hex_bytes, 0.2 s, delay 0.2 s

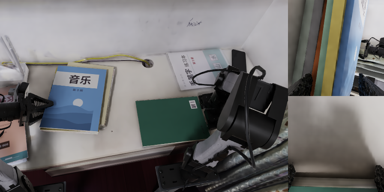R 339 733 372, 8 100 1, 15 0 -99, 94. L -249 682 350, 86 37 36, 34 -93 15, 54. Camera 746, 10 85 52, 99 -12 0

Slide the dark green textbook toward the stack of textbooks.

77F8368007FE7F980B0007F985D7BD7F780B8046C8
